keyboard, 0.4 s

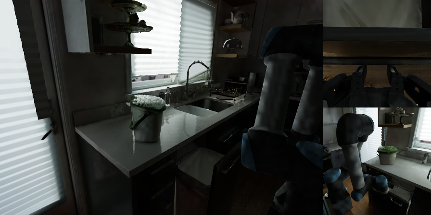R 488 558 827, -21 95 21, 70 0 71, 38. Camera 479, 1 30 95, 100 -3 0

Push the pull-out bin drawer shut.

> a16 w15 i1
